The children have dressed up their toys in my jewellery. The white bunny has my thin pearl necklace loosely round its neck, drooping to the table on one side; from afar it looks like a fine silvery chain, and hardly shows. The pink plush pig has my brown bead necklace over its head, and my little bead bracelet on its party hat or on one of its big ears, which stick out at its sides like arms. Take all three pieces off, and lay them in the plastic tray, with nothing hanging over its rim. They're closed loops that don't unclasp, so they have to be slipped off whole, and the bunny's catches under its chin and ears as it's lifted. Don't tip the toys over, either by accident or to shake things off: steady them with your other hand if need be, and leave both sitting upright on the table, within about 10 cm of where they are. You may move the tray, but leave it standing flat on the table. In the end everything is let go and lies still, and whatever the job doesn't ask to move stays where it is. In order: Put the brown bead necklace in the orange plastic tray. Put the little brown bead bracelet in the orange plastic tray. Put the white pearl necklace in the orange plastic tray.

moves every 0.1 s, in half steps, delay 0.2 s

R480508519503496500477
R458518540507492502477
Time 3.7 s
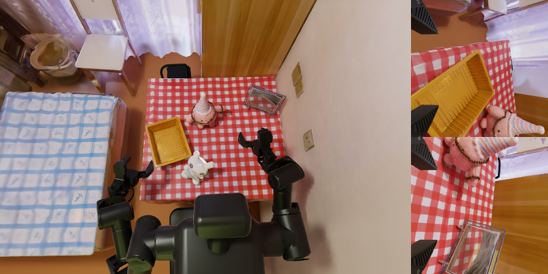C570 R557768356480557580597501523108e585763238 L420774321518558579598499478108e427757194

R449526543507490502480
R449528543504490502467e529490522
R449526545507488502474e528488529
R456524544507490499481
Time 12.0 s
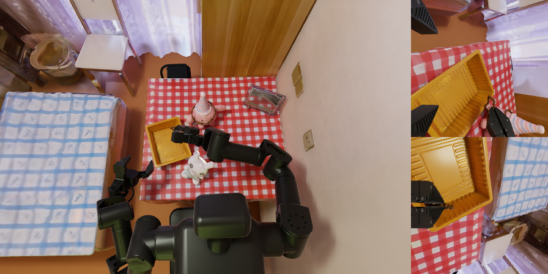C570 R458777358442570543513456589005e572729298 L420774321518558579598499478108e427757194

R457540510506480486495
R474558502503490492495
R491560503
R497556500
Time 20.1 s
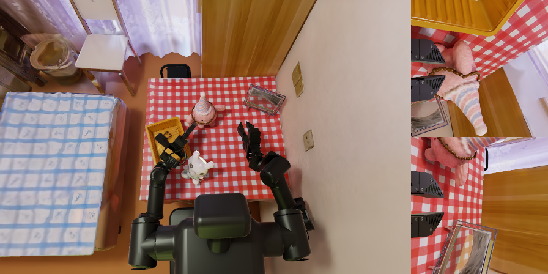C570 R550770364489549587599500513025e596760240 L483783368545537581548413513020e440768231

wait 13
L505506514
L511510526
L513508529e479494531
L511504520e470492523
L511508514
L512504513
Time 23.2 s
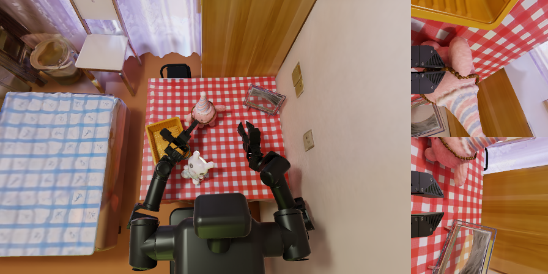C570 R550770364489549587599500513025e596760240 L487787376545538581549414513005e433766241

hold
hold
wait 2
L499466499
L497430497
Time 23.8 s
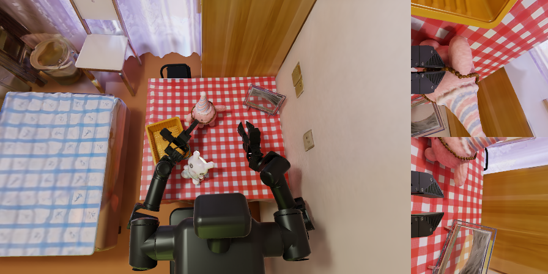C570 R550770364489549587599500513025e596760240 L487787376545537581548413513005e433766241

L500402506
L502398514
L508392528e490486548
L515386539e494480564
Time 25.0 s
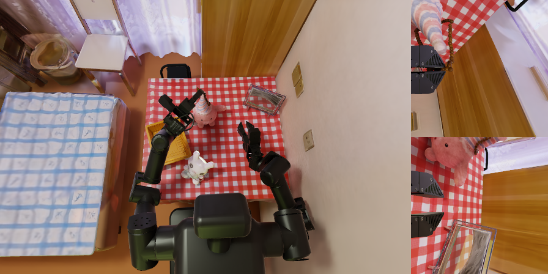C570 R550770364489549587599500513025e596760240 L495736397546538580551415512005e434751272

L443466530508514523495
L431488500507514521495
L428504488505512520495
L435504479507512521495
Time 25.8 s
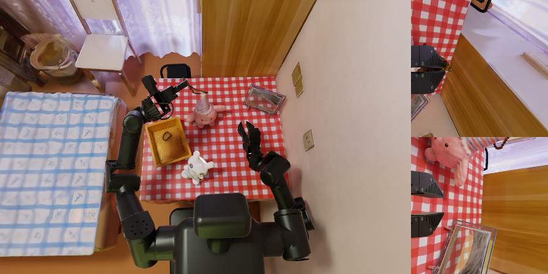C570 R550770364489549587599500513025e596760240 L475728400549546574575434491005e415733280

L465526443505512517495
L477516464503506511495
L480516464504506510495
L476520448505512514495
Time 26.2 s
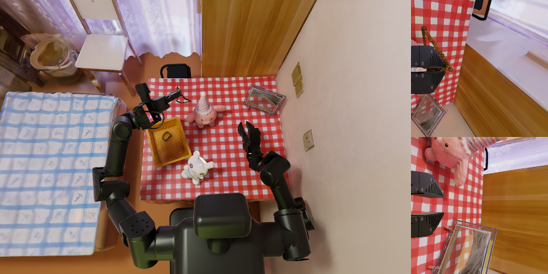C570 R550770364489549587599500513025e596760240 L468733390550550571581444483005e405732273

L465528440505512517495
L480514464504506510495
L481518463503506511495
L476522448504510516495
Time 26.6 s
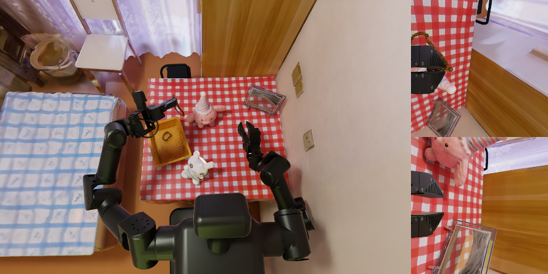C570 R550770364489549587599500513025e596760240 L463737381550552570584452476005e398732265

L466526441505512517495e467496448
L481516463503508509495e484502468
L480516461501506510495
L474522447504510516495
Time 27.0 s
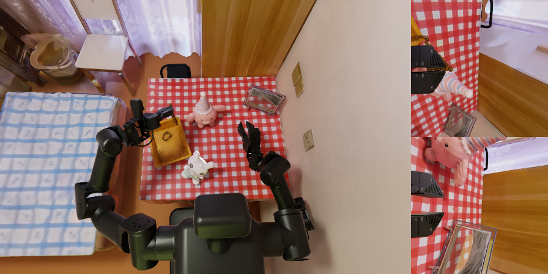C570 R550770364489549587599500513025e596760240 L458742371549555568586460469005e392730257

L468528440505512517495
L483518461504506510495
L482522464503506511495
L479530451504512516495
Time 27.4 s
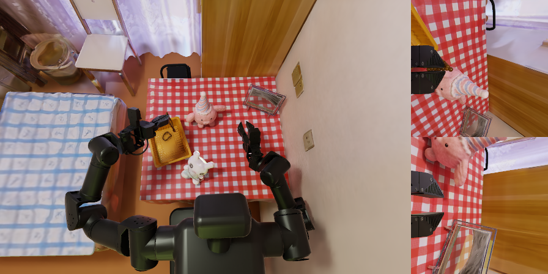C570 R550770364489549587599500513025e596760240 L453746362548557566587469463005e387728248

L472536444504512518495
L485524464503508511495
L492536474503510511495
L489554474505512517495
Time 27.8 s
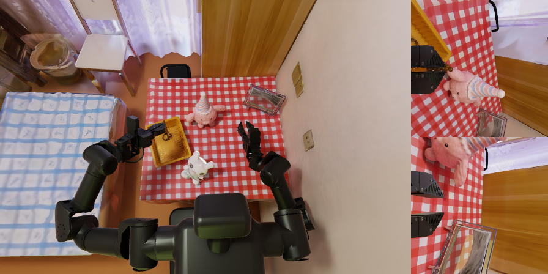C570 R550770364489549587599500513025e596760240 L448752353547560564587479456005e383723239

L492556472502512517495e498500474
L499560479502512517495e502506487
L502564490505512517495
L507562487502512514495
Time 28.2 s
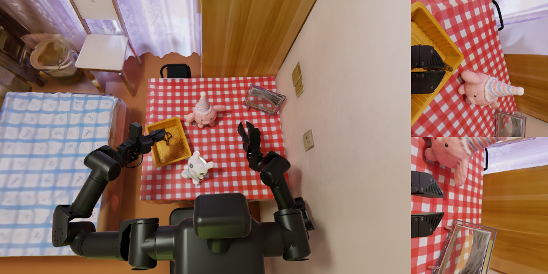C570 R550770364489549587599500513025e596760240 L446762349544564563586491449005e382722234

L507562487502512514495
L503568492502514517495
L503564489500512514495
L503560492502510514495
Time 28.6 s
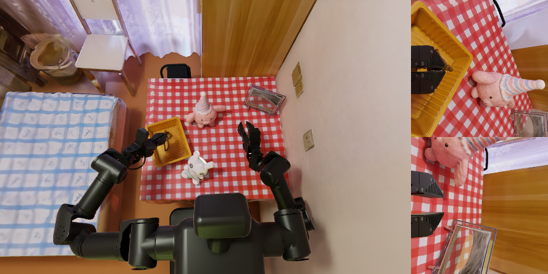C570 R550770364489549587599500513025e596760240 L446775348542566562581504442005e382724233

L503560494504512516495
L506560489501510513495
L503532494501506507495
L504526496501506504495
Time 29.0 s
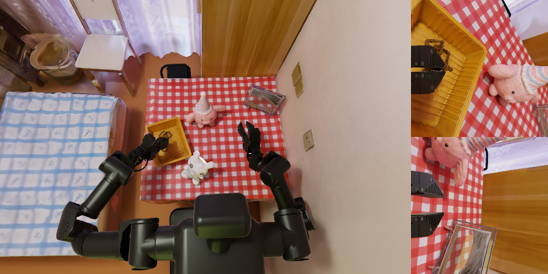C570 R550770364489549587599500513025e596760240 L446787347539570560575514435005e383726234

L500526500503506506495e508516500
L502530496501504507495
L502526496500502506495
L502520496501504504495
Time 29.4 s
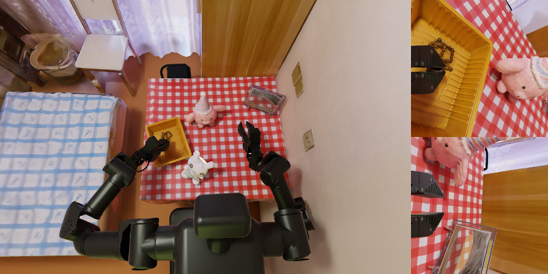C570 R550770364489549587599500513025e596760240 L446793346538570560571519433005e384728234

L501514499
L500514497500502503495
L500516497
L501512499500502503495
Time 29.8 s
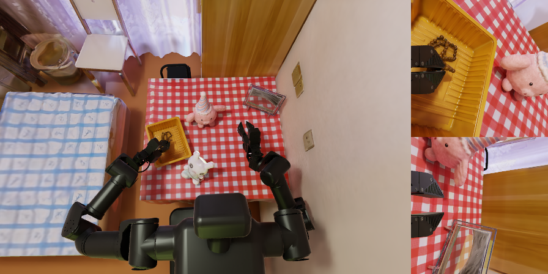C570 R550770364489549587599500513025e596760240 L446797346537571560570522432005e385730234

L501510499501504504495
L503506500
hold
hold
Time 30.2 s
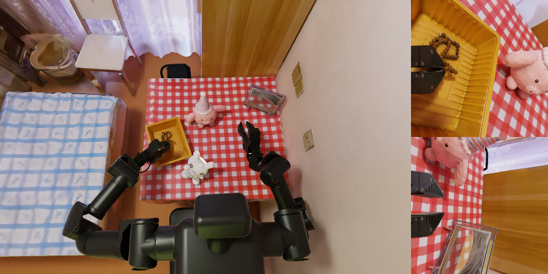C570 R550770364489549587599500513025e596760240 L446799346536572560568524431005e385730234

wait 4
L500500500500500500523
L500500500500500500523
L500500500500500500519
L500500500500500500508
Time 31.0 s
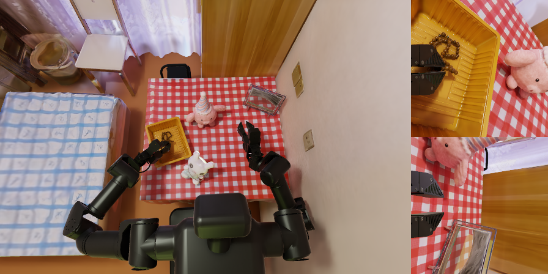C570 R550770364489549587599500513025e596760240 L446800346536572560568524430014e386730234

hold
hold
hold
hold
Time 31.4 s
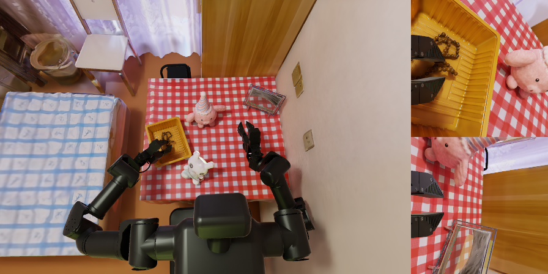C570 R550770364489549587599500513025e596760240 L446800346536572560568524430027e385730234

L495456486507510504500
L489414471514520509500
L488396464518524513500
L488420459515522513500
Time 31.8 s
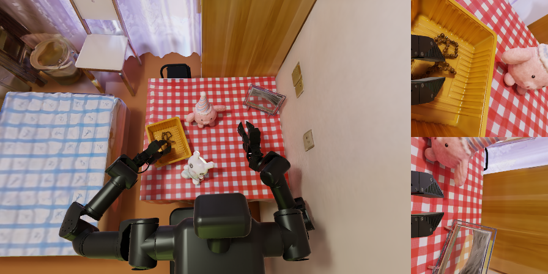C570 R550770364489549587599500513025e596760240 L446794344538570560564527428027e383723234

L502450468510516507500
L515478455510518510500
L523486434514520512500
L514492442510516510500
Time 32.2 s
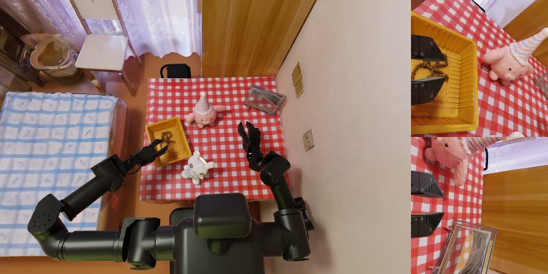C570 R550770364489549587599500513025e596760240 L445778338542566563551540424027e376692236

L520502442510514507500
L526504437515516510500
L530506430512516510500
L529504431513516507500
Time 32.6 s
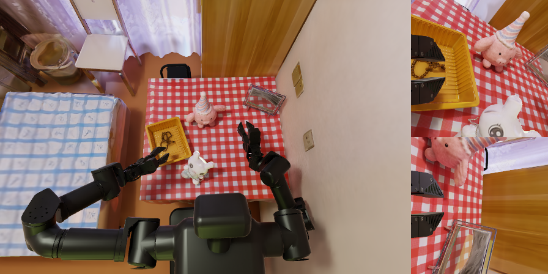C570 R550770364489549587599500513025e596760240 L449776327544562565538552424027e378677238

L530504430514516509500
L527508433514514509500
L533508433514516509500
L536510433512516510500
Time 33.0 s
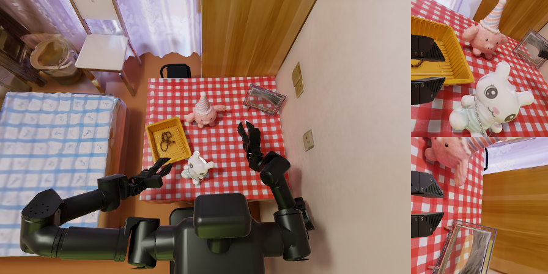C570 R550770364489549587599500513025e596760240 L454776314548557567525564427027e379672239

L535508439511514509500
L544512444512510510500
L549516447512506513500
L558512448512504510500
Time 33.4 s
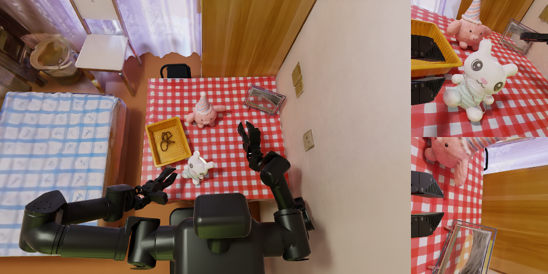C570 R550770364489549587599500513025e596760240 L461778302551553568512573433027e379674239

L563514456514504512500
L566518462512502513500
L566518462511498512500
L559532469508496512500
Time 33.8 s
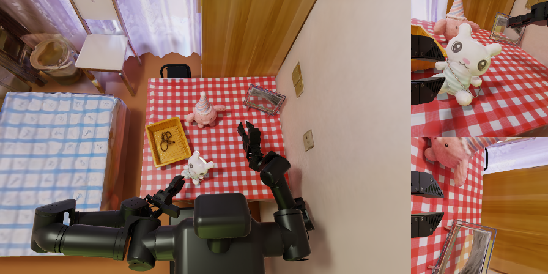C570 R550770364489549587599500513025e596760240 L472781293548551572500582442027e377692234

L554548473508494514500e570664345
L550556477508492514500e582638372
L536542480503494509500e560584426
L526536489500496506500
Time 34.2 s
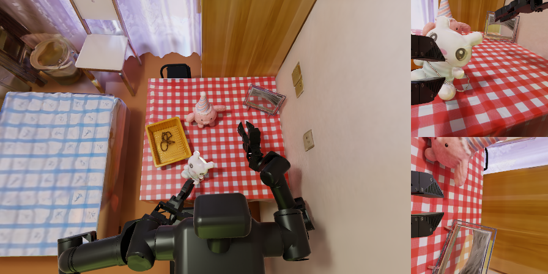C570 R550770364489549587599500513025e596760240 L484786290542548577492587451027e383722212

L518528502504498507500
L520530498503498506500
L514524500504498504500
L513520499504498504500
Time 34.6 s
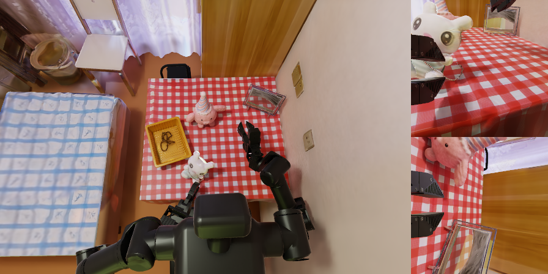C570 R550770364489549587599500513025e596760240 L489793288538548579489587452027e393735201

L508516500
L507514499500498503500
L506510500
L507510499501498501500
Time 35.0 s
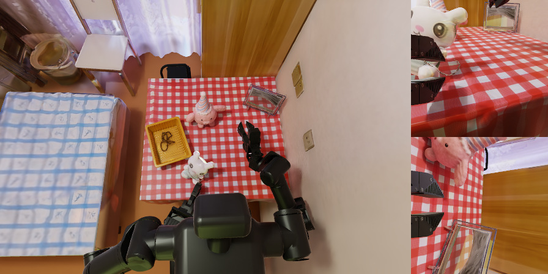C570 R550770364489549587599500513025e596760240 L492797288535547581487588454027e398740198

L506510500503498503500
L506510500
L501506501
hold
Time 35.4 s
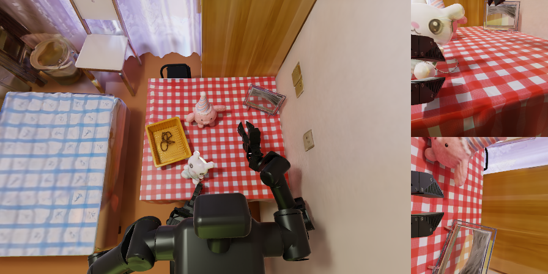C570 R550770364489549587599500513025e596760240 L493799288534547582486588455027e401742197

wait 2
L505506514500496503496
L509510527498492504500
L508504520
L505504517501496501500
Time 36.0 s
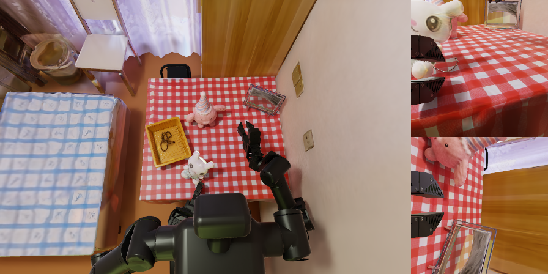C570 R550770364489549587599500513025e596760240 L494800290531548582486588454026e404744197

L504510518
L504508518500496503500
L502506514
L501504513
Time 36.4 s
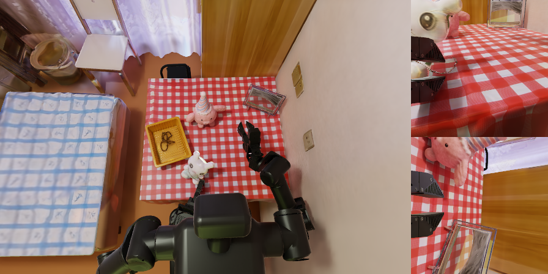C570 R550770364489549587599500513025e596760240 L495801293528548583486588454024e408748197

L501508510500498500500
L501506513
L500504511500498503500
L498504510500498503485
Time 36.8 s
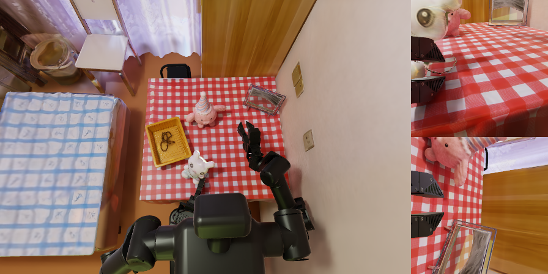C570 R550770364489549587599500513025e596760240 L496803295527548583486588454024e411750198

L500506508500498500485
L498504504500500500480
L497500503500500500487
L497498503500500500495
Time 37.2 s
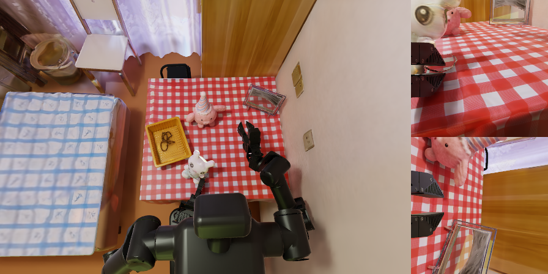C570 R550770364489549587599500513025e596760240 L496804297526549583486587453009e412752198

hold
hold
hold
hold
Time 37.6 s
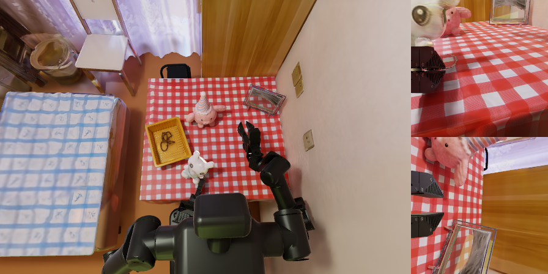C570 R550770364489549587599500513025e596760240 L496804297526549583486587453003e412752198

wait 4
L513480485
L523460469500504500497
L529446470500506497497
L520440484503504497497
L514436498503506497497
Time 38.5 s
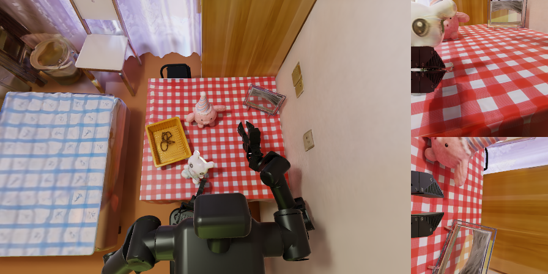C570 R550770364489549587599500513025e596760240 L498798294527548583484587454003e412751197

L510436502503510497497
L505430511503512497497
L504432516503512497497
L505428520504512499497
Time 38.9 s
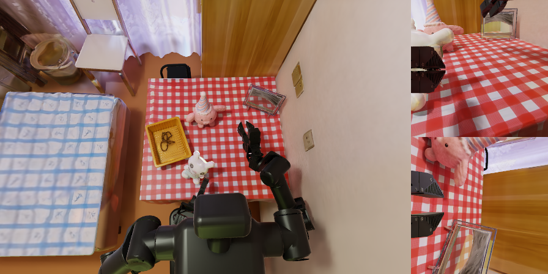C570 R550770364489549587599500513025e596760240 L501785294532547582483588456003e409749198

L507432519503514500497
L516434523500516500497
L523438527499518501497
L533454535499514501498
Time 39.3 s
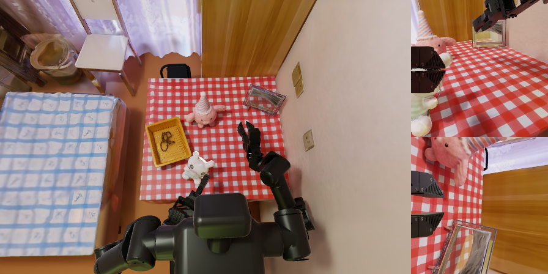C570 R550770364489549587599500513025e596760240 L503773296541547578479588458003e405749204

L536474538499508501498
L533488532499504501498
L517496517
L514502514499502501498
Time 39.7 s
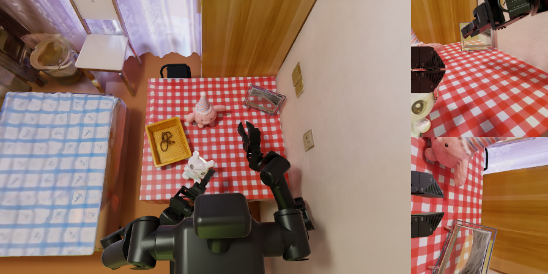C570 R550770364489549587599500513025e596760240 L509766302547550573473586457003e408755214

L515506513497502503498
L512502519499500501498e529520511
L511504514499498501498e528516506
L507506513497498503498
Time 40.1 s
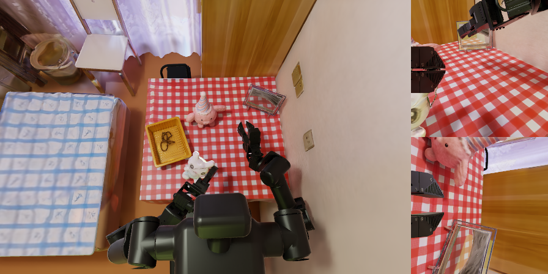C570 R550770364489549587599500513025e596760240 L512766305547552571472585457003e413758218

L511504509
L511502509
L511504509497500500498
L508506506
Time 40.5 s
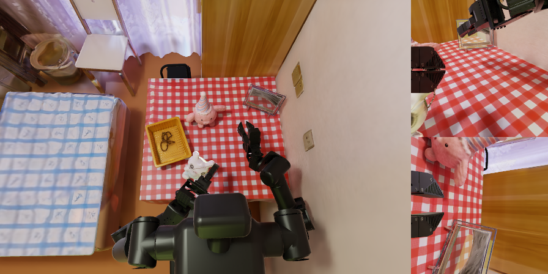C570 R550770364489549587599500513025e596760240 L514767307546553571471585455003e417761220

L504502504
hold
hold
hold
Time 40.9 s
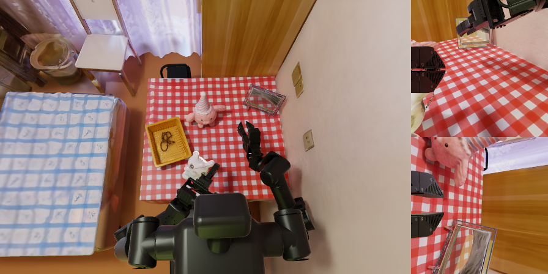C570 R550770364489549587599500513025e596760240 L515767308546555570471584454003e420762222

L504506530500490500498
L503510558500478500498
L482504562499470501498
L463496551496468501498
L450484534497478500498
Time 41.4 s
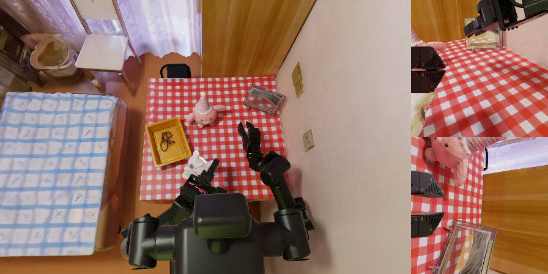C570 R550770364489549587599500513025e596760240 L514768316538555575475584451003e426765223

L442474520500488500498
L435464507503498500498
L436460500504506499498
L432464504504506499498
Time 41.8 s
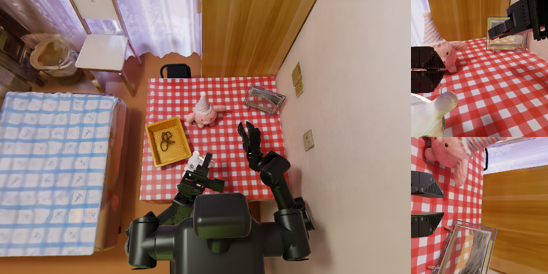C570 R550770364489549587599500513025e596760240 L504765322528556578482583447003e427765224

L430470508506506497498
L456482509506504500498
L463482513504504502498
L467480515503506497498
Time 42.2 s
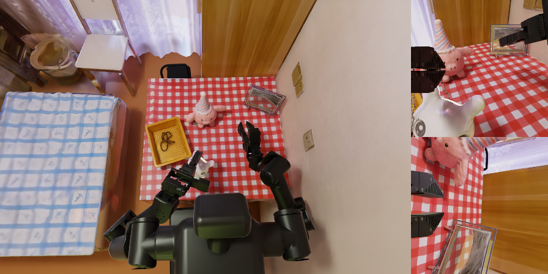C570 R550770364489549587599500513025e596760240 L492759323533553578480584450003e411757225

L457474522506504500498e456466495
L476486509e482484490
L483468517503502497498
L490448524502506493498
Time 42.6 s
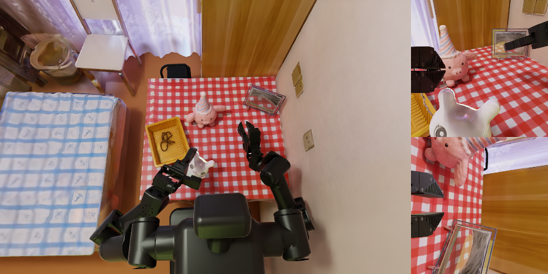C570 R550770364489549587599500513025e596760240 L485755325536552578479586453003e402751225

L488456525
L491482511
hold
hold
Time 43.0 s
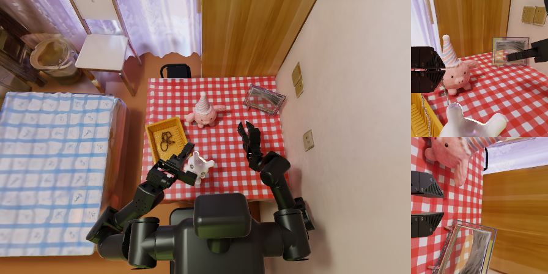C570 R550770364489549587599500513025e596760240 L484749329540550577481587454003e400749228

hold
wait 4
L477466516493500504498
L455434531487500507498
L435436551496498507498
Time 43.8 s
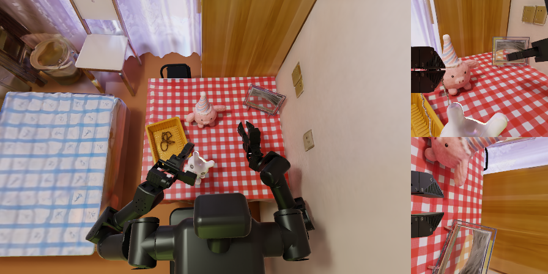C570 R550770364489549587599500513025e596760240 L483749328540552575480585452003e399748229

L431472549496498507498
L438496540494496506498
L440498538494496506498
L438500537491500505498
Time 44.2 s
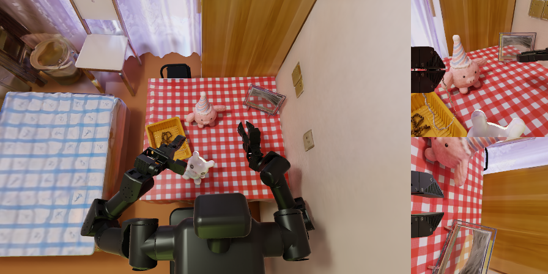C570 R550770364489549587599500513025e596760240 L472741336538559571476581446003e395743238

L440498535494498506498
L438500537494496506498
L437508535490500507498
L441506534491498505498
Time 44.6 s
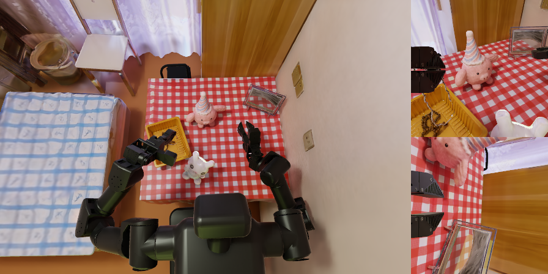C570 R550770364489549587599500513025e596760240 L461741342536564568473576442003e392738240

L456528526491498505498
L467554515491500505498
L476554509490500504498
L487560501490498504498
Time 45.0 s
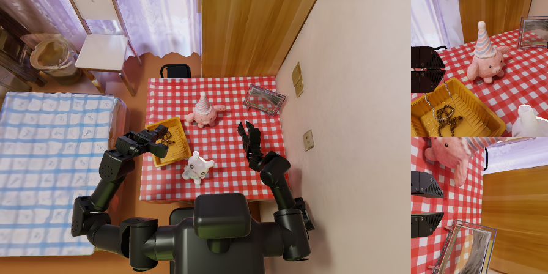C570 R550770364489549587599500513025e596760240 L451746347533570564469572437003e390735242

L496568498493500504498
L502566496493500504498
L499566496491500503498
L502572496491500503498
